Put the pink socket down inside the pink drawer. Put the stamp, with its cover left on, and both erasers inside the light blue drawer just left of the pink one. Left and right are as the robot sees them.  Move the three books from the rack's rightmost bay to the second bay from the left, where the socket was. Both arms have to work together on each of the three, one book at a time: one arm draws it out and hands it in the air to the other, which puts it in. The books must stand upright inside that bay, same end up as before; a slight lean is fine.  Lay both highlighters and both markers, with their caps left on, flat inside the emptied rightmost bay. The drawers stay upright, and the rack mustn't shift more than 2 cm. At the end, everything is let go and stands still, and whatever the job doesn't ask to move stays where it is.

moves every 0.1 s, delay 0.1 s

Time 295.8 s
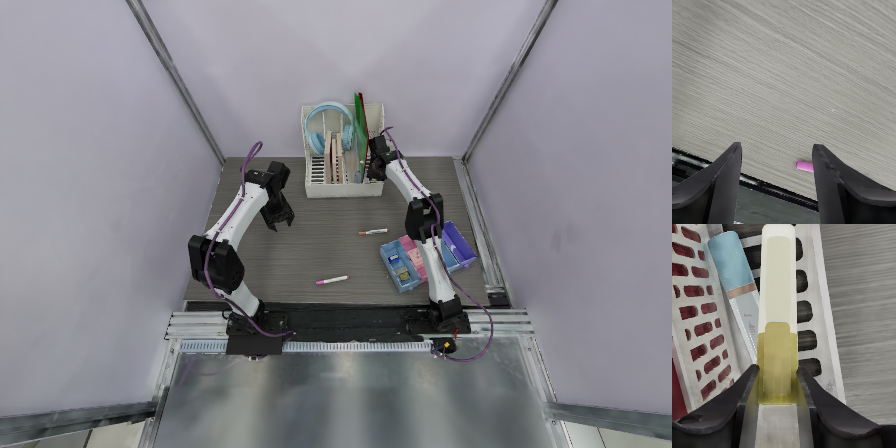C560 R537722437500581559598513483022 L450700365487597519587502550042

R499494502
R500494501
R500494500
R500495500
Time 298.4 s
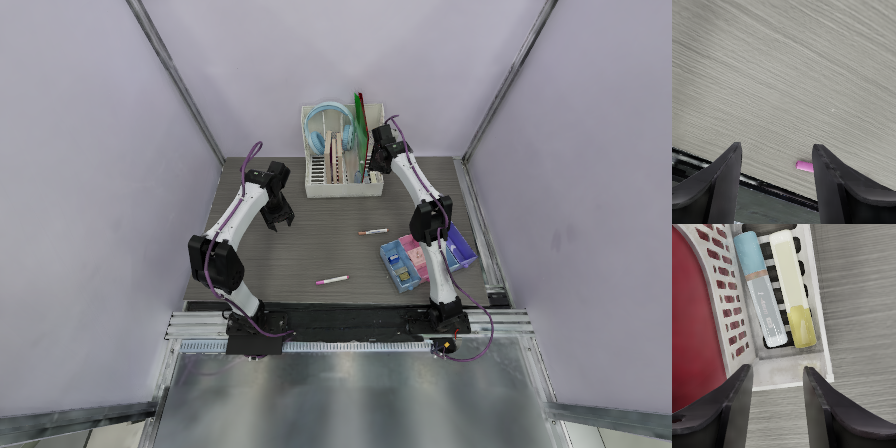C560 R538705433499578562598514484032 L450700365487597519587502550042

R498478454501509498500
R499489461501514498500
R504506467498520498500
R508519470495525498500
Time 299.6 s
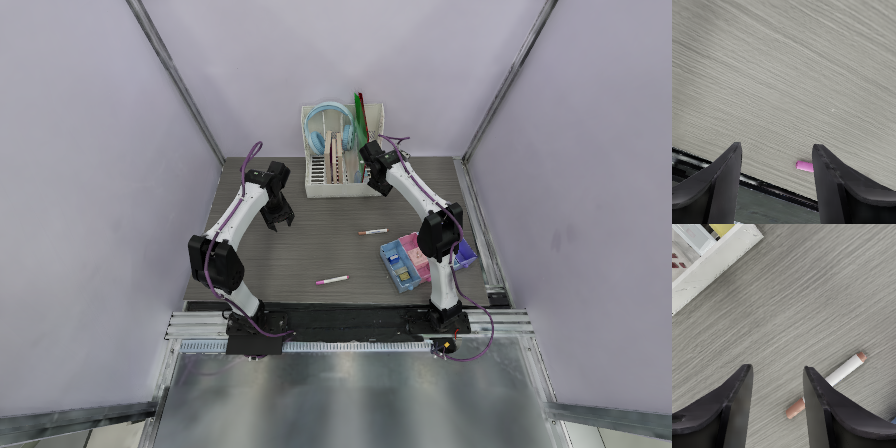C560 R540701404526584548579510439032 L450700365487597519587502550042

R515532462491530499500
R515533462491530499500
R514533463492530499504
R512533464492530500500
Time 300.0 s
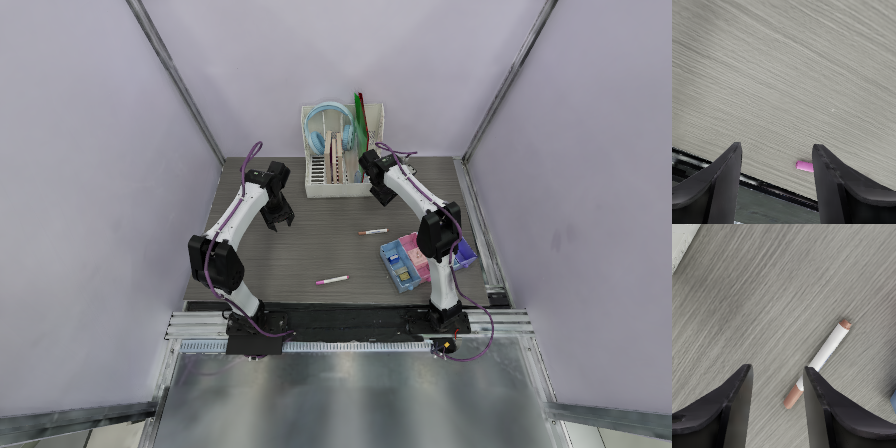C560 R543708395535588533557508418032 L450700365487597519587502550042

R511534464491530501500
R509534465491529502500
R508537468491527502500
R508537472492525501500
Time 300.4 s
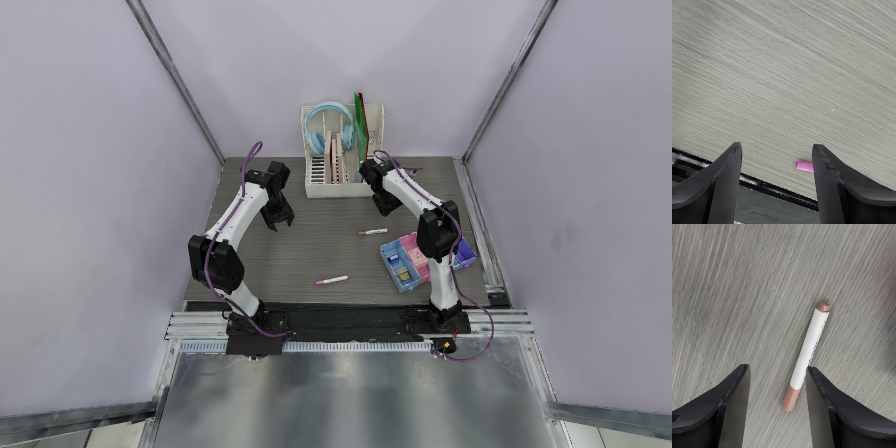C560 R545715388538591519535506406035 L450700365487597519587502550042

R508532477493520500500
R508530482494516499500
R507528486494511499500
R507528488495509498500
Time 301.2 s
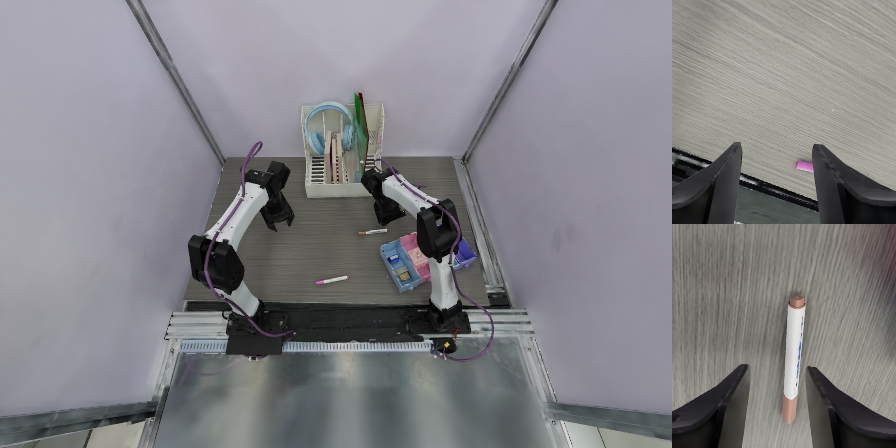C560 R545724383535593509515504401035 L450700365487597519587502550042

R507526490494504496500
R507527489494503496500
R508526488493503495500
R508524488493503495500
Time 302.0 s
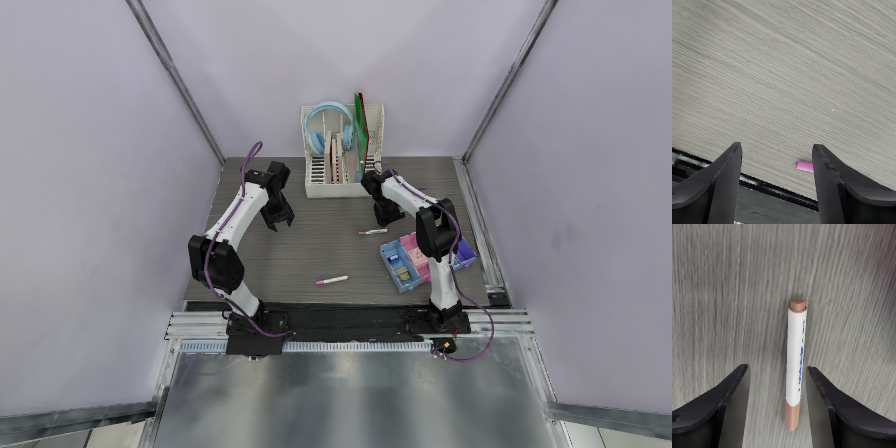C560 R545726383535593509513504401035 L450700365487597519587502550042

R506512493496501497500
R504504497
R502499499
R501498499
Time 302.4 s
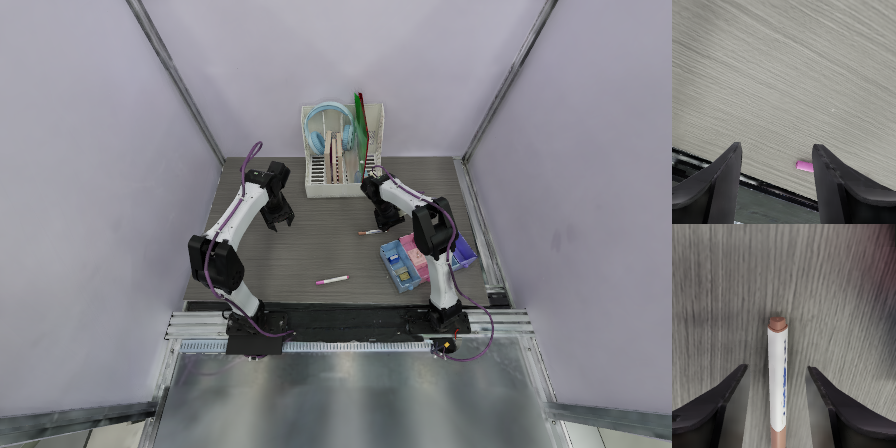C560 R546731381538592503512499401035 L450700365487597519587502550042

R501498500
R501497500
R501497501
R501497500
R501497500
R501497500
R501497501
R500497500
R503499501
R506500502
R506505502
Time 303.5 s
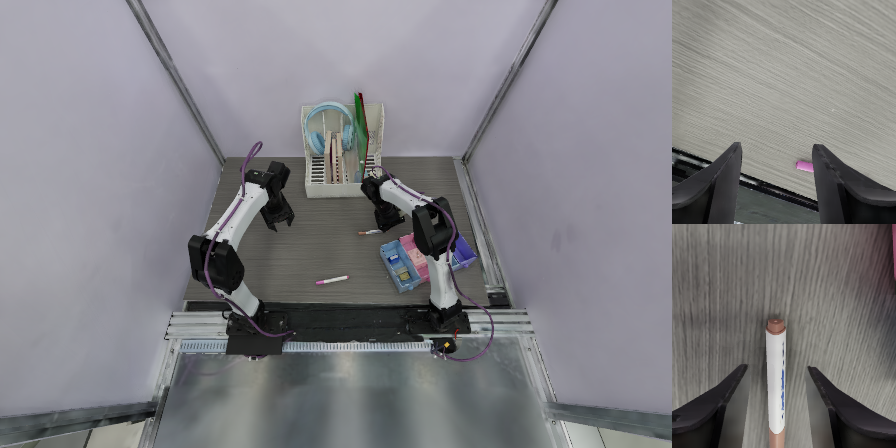C560 R547732380539592503511498401035 L450700365487597519587502550042

R505508504
R501506504
R498506505502498501500
R497507505502498501500
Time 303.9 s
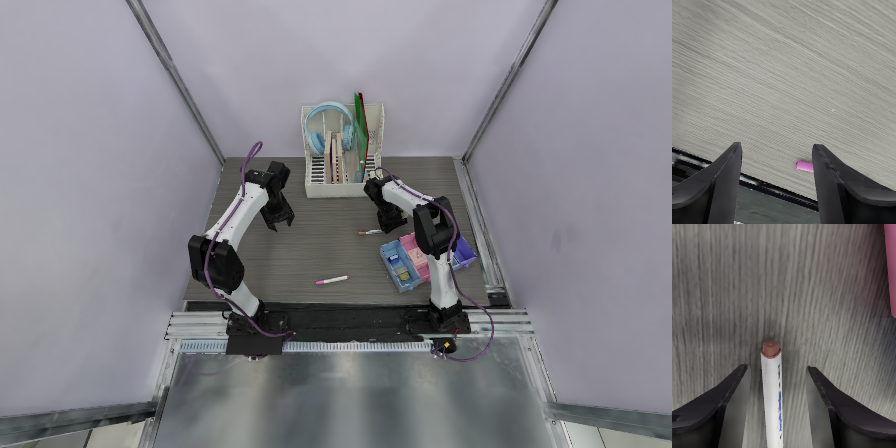C560 R549734380539592501509497400035 L450700365487597519587502550042

R497508504
R497508503
R497509503
R497510503
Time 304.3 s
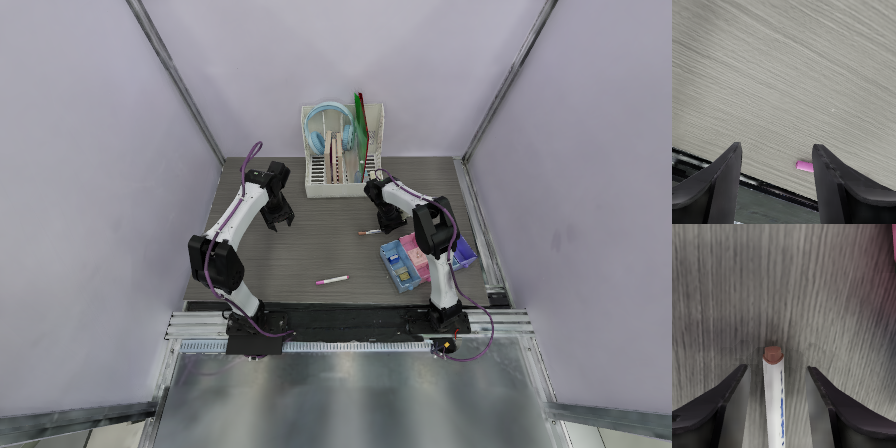C560 R549735380539592502509498400035 L450700365487597519587502550042

R497509503
R497508502
R497506503
R498506502
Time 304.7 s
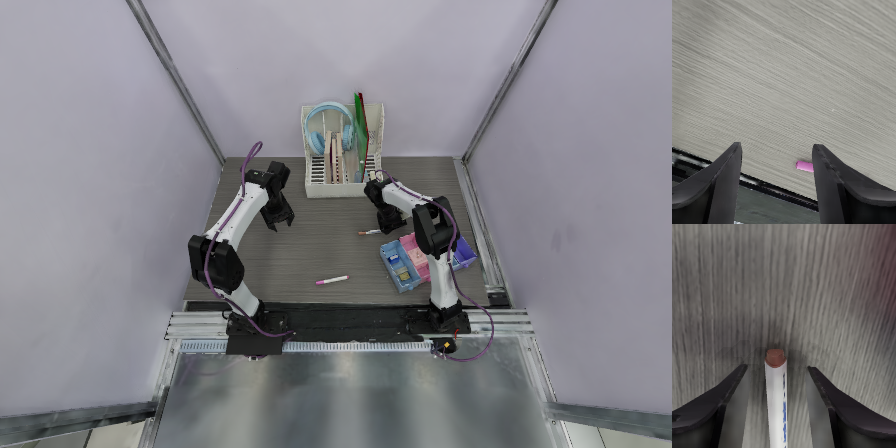C560 R549736381539592503509499400035 L450700365487597519587502550042

R498505502
R498505501
R498505501
R498505500
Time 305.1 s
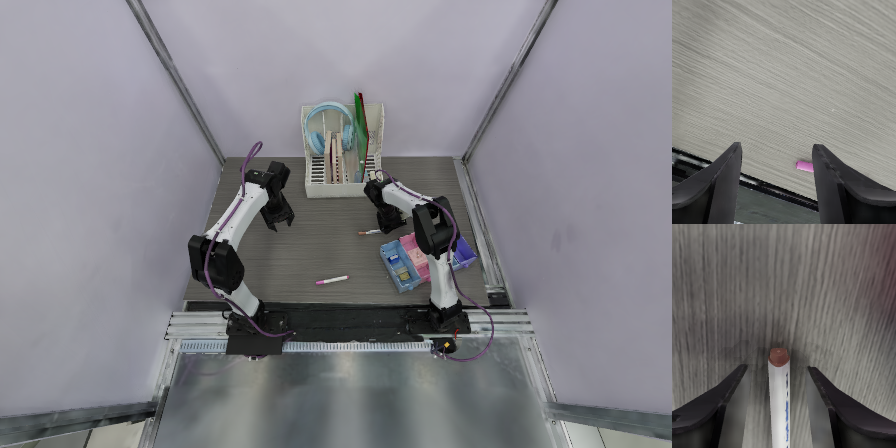C560 R549736381538592504510500401035 L450700365487597519587502550042

R499505500
R499504499
R499502499
hold
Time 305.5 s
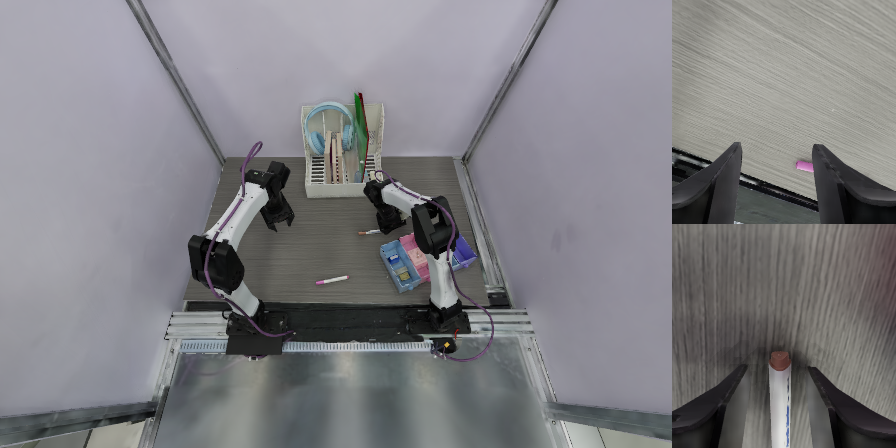C560 R549738381539592503511499401035 L450700365487597519587502550042

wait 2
R499500500500500500492
R499501500500500500492
R499502500500500500484
R499502500500500500490
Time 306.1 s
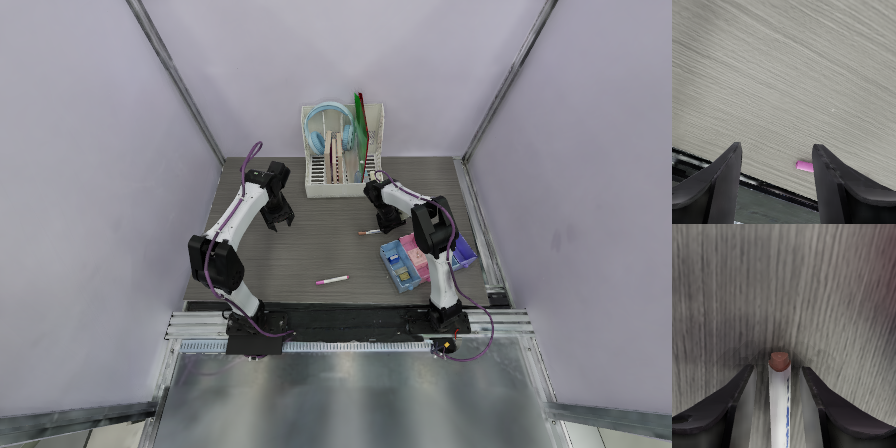C560 R549738381539592503511499401027 L450700365487597519587502550042

R500502500500500500475
R499502500500500500481
R499502500500500500488
R500502499500500500489
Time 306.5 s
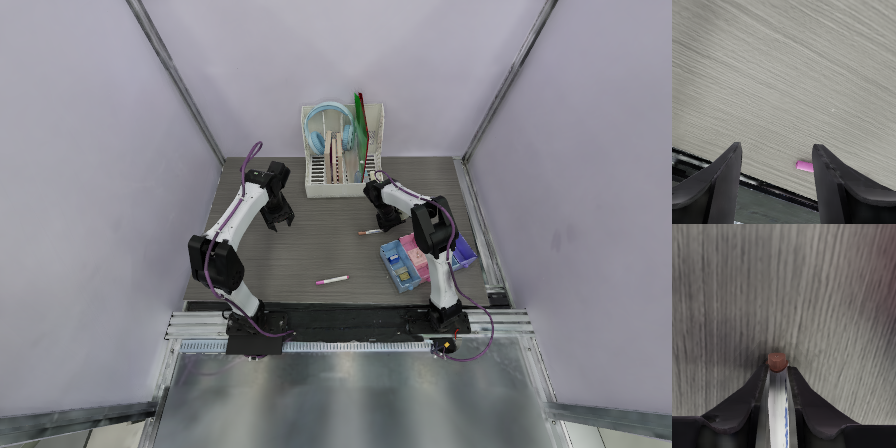C560 R549738381539592504511499401012 L450700365487597519587502550042

R500502499500500500489
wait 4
R500496499
R500490499
R500477500500498500490
R499465501500496499490
R499455505501490496490
R499447510503485495490
R500447513505480493490
R502449513505477492490
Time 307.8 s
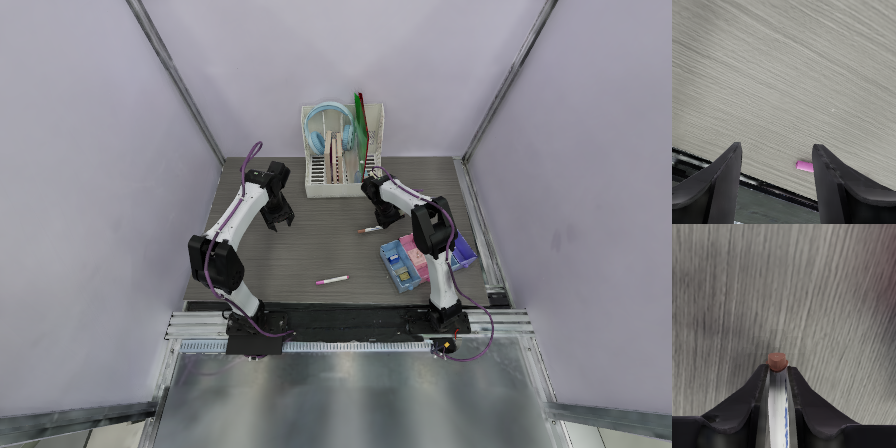C560 R548732383541591507520499402012 L450700365487597519587502550042

R503448516507475491490
R502445519509474492490
R502444521510473492490
R500443524512473493490
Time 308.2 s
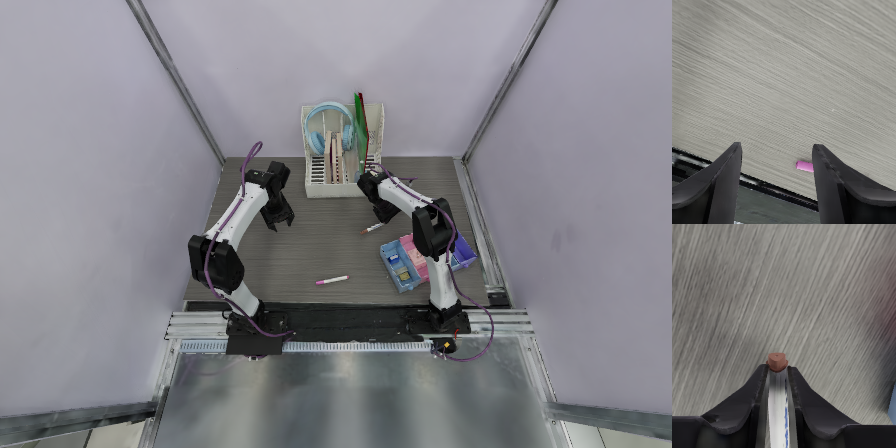C560 R548727385545588516538497408012 L450700365487597519587502550042

R498443527514473494490
R497444529515473495490
R497445528515473496490
R498448527515473496490
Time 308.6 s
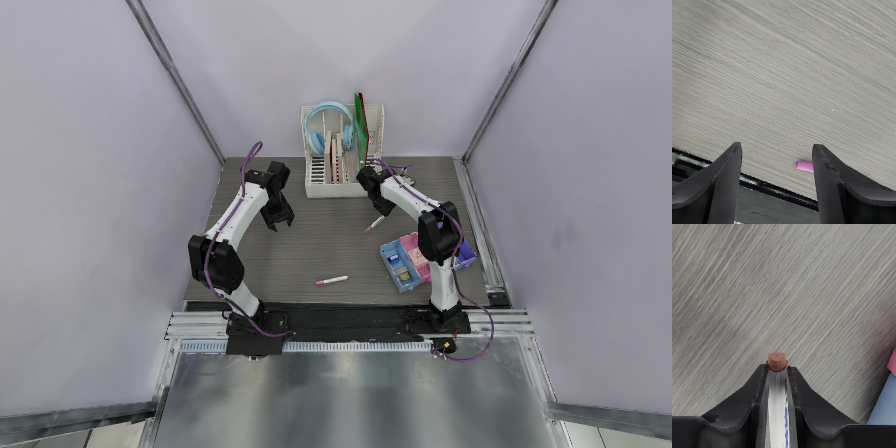C560 R547716390544583535563499422012 L450700365487597519587502550042

R498450526515473496490
R498450527516474496490
R497448529517474498490
R497447530518474499490
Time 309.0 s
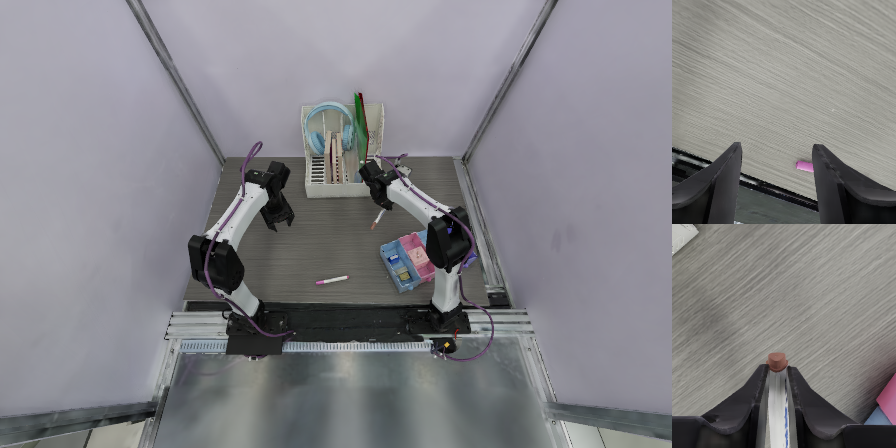C560 R546709395537578551581500441012 L450700365487597519587502550042

R497446531518474500490
R496446531518474502490
R494446532518473503490
R492446531518473505490
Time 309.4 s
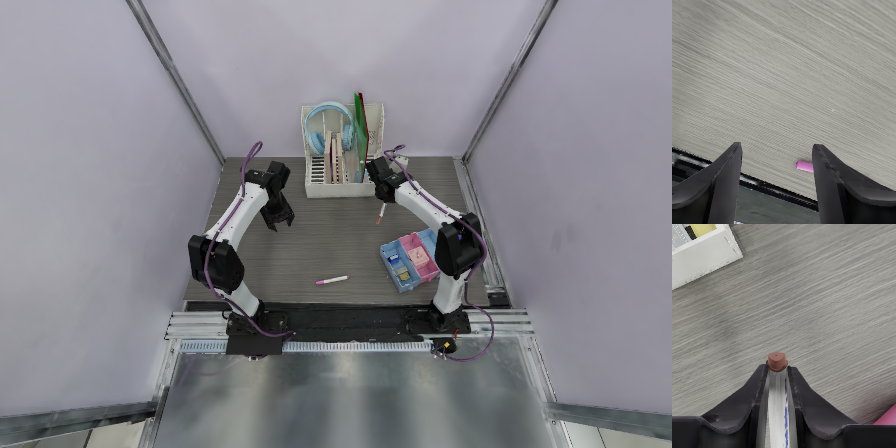C560 R546702400526571565592502462012 L450700365487597519587502550042

R490445531518472506490
R489444531519471506490
R488443531520471507490
R487443531520471508490
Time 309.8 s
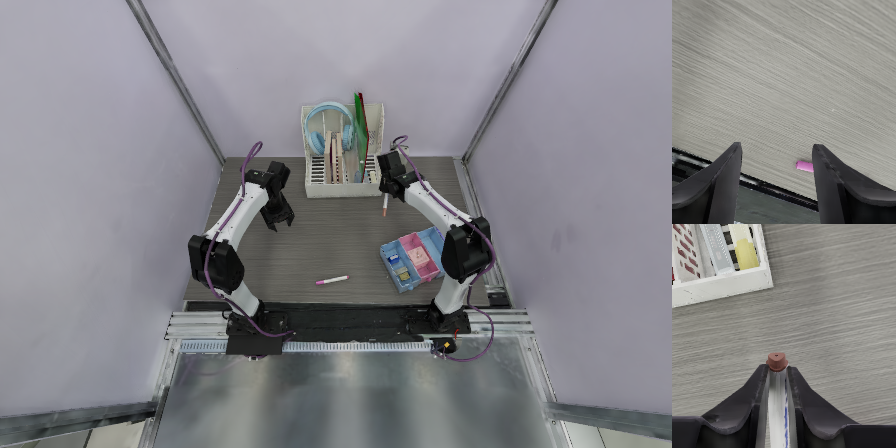C560 R546696406511567573598505481012 L450700365487597519587502550042

R485444534520472508490
R484444536520472509490
R482447544520477509490
R479449553520481508490
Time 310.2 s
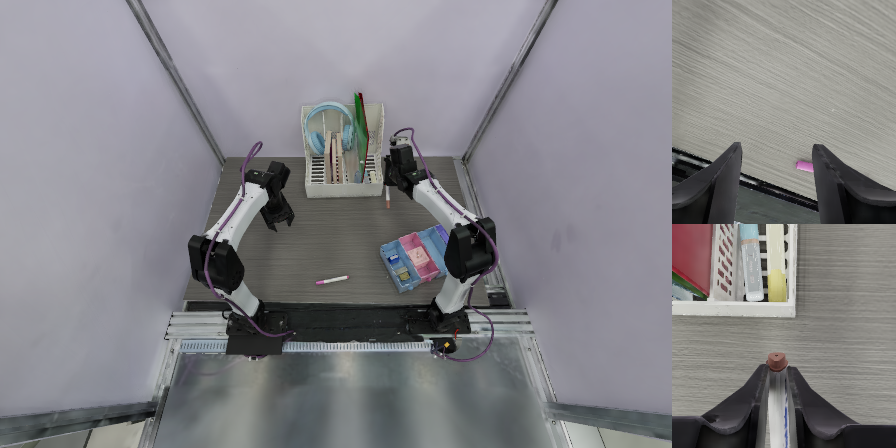C560 R544691413489561578599510507012 L450700365487597519587502550042

R479456551518486507490
R481463551516490506490
R483464550515493506490
R485461556516495506490
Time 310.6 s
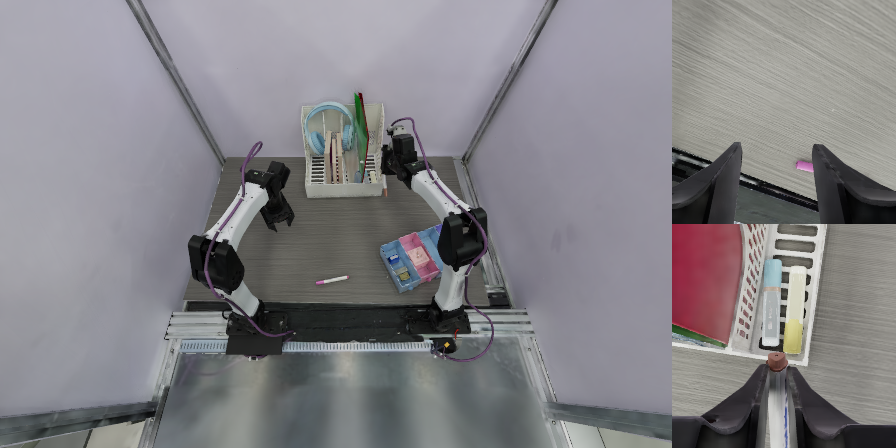C560 R541689426480556581598511517012 L450700365487597519587502550042

R489460545515496506490
R490462544514497505490
R491464544514497505490
R490463550514498505490
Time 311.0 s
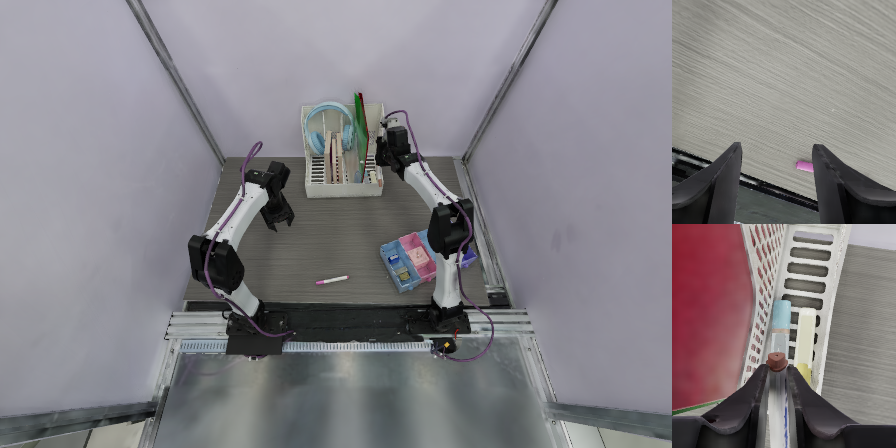C560 R536689438477551583597512519012 L450700365487597519587502550042

R492477546510498504490
R494490540507498503490
R497503527502497502490
R500507516500497501490
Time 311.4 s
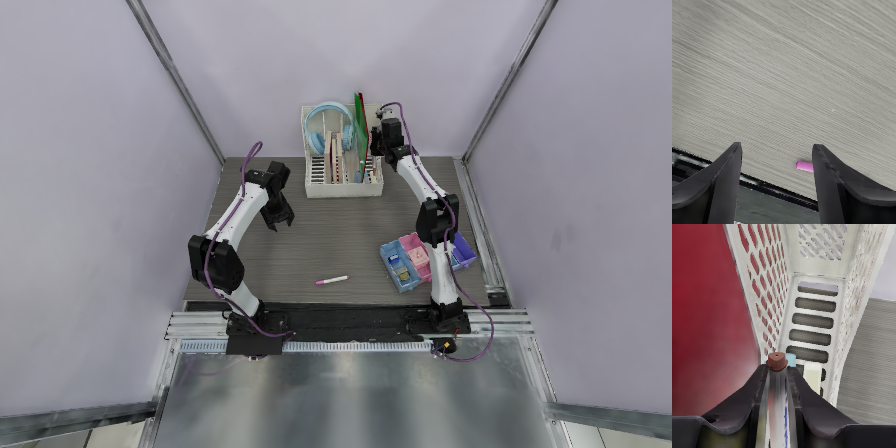C560 R533691451477547585597513520012 L450700365487597519587502550042

R502503508500497502490
R502495506501497502490
R501488507503496503490
R501488508504496503490
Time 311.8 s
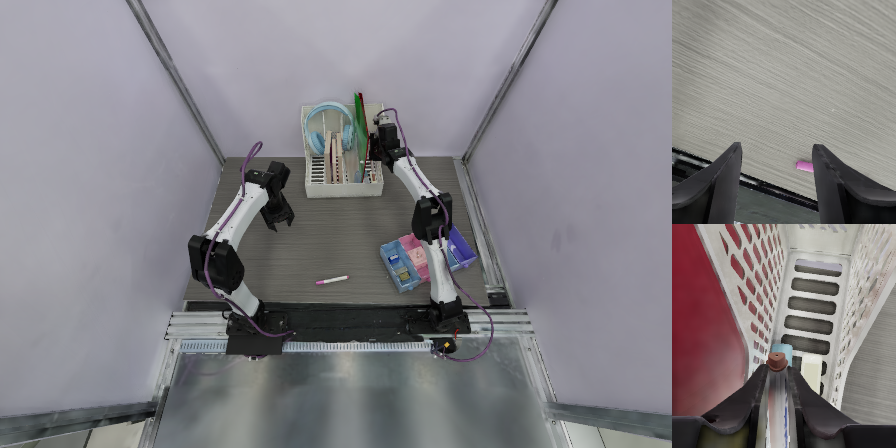C560 R532701452477554581597512519012 L450700365487597519587502550042

R501488509504497503490
R501485509505497503490
R501483509505497503490
R501482509505497503490
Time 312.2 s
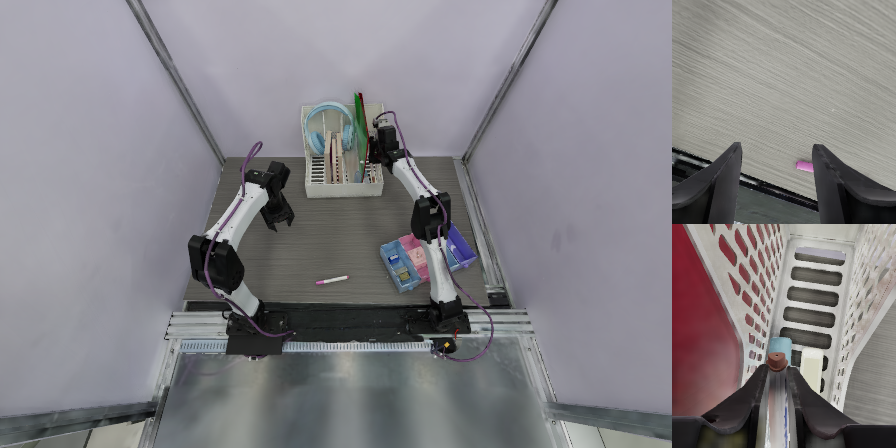C560 R532705452477556580597512519012 L450700365487597519587502550042

R501482509505497503490
R501482509505497503490
R501478509506497504490
R501474510507497504490
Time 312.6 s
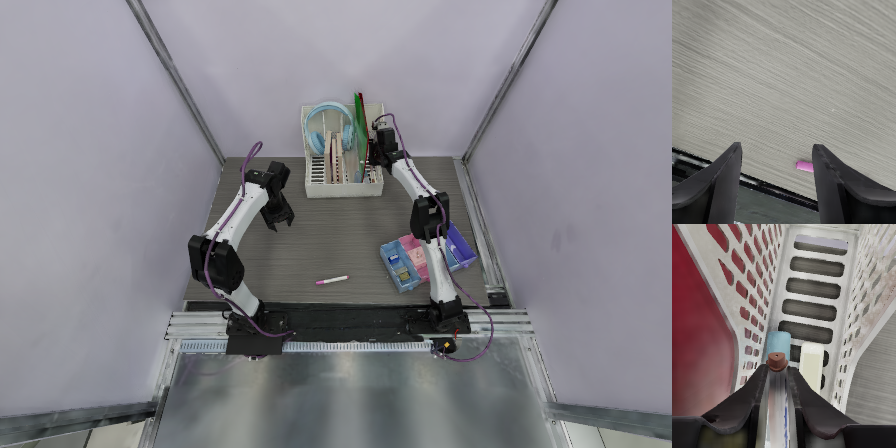C560 R532708452477558578597512520012 L450700365487597519587502550042

R501471510507497504490
R501471510507498504490
R501471510507498504490
R501472510507498504490
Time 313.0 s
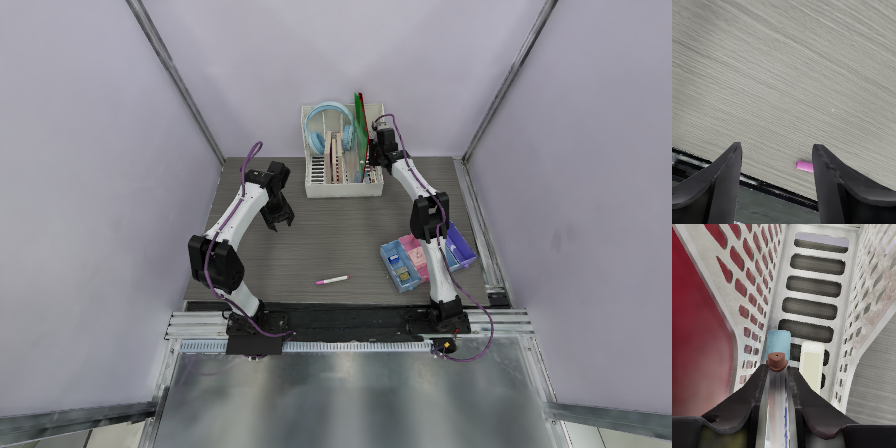C560 R532709452477559578597512520012 L450700365487597519587502550042

R501474509507498504490
R501481506505498502490
R499489503504499501490
R497490502503499501490
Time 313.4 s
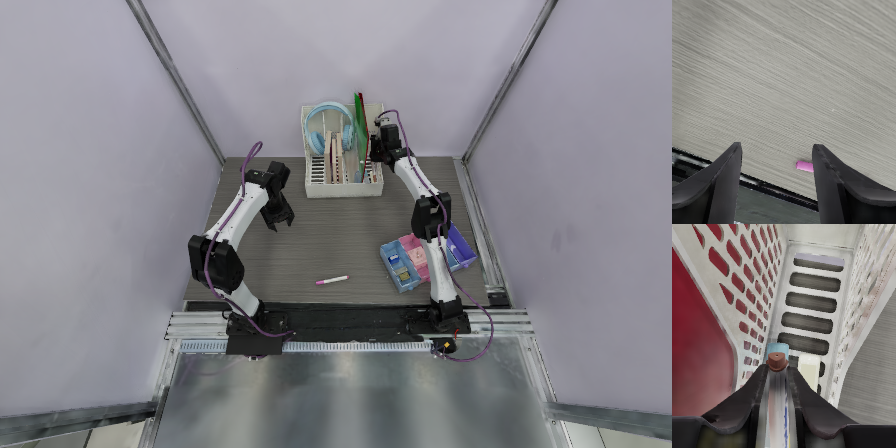C560 R534704454475555580597514521012 L450700365487597519587502550042

R498492502
R497493501
R498493501
R498494501
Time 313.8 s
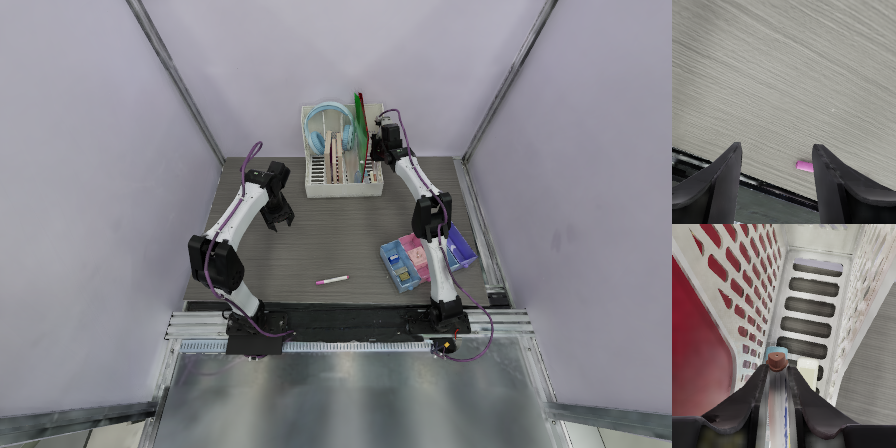C560 R534703454474554580597514522012 L450700365487597519587502550042

R499495500
R499496500
R499498499
hold
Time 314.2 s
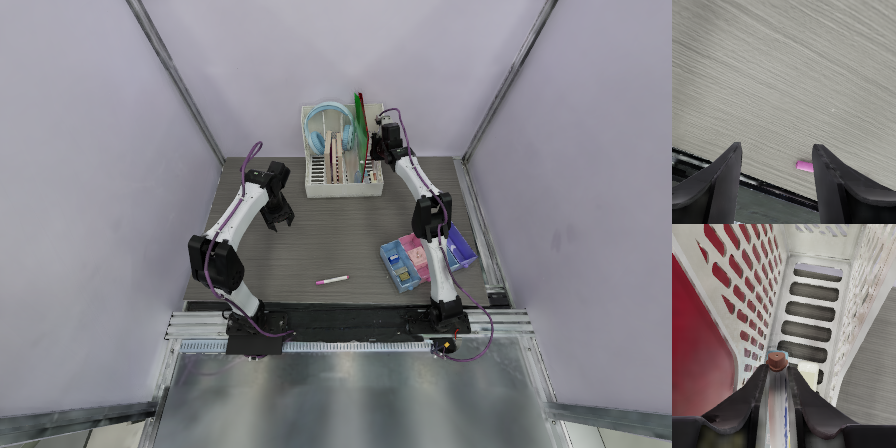C560 R534702455474553581597514522012 L450700365487597519587502550042

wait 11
R499503498
R498507497
R496515495500501500490
R494519494500502500490
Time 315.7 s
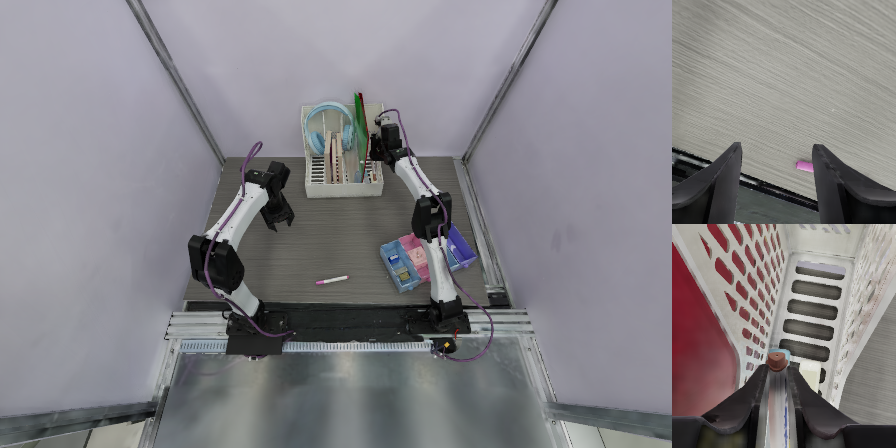C560 R533704454474554580596514522012 L450700365487597519587502550042

R495518497
R498513502502502501490
R501509505503503501490
R504509506503503501490
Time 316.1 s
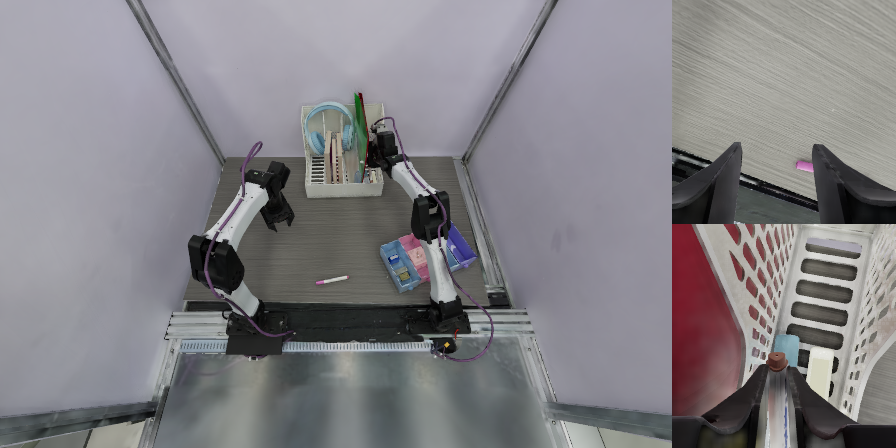C560 R531710452473555579596513523012 L450700365487597519587502550042

R504510505502503501490
R504511503501503501490
R504511503
R504513503
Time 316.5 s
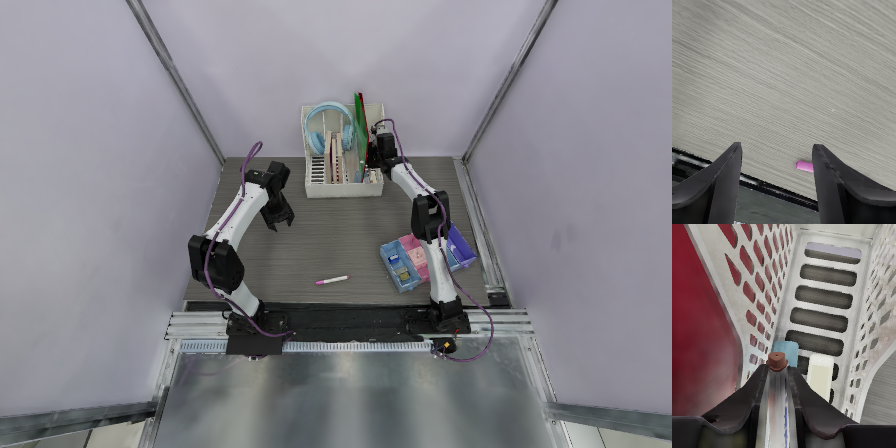C560 R531711453473553580596513523012 L450700365487597519587502550042

R505513502
R504514502
R505516502
R505515502
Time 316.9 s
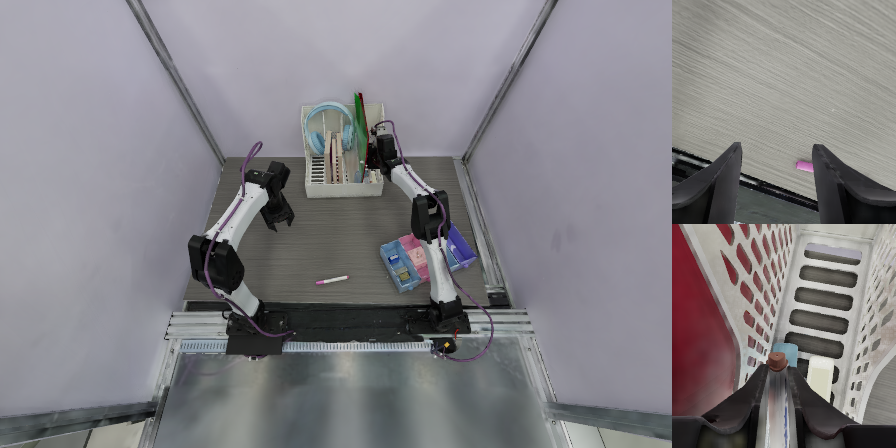C560 R531713453473552581596513523012 L450700365487597519587502550042

R505514502
R505513502498502500490
R505514501498502500490
R505514501498503500490
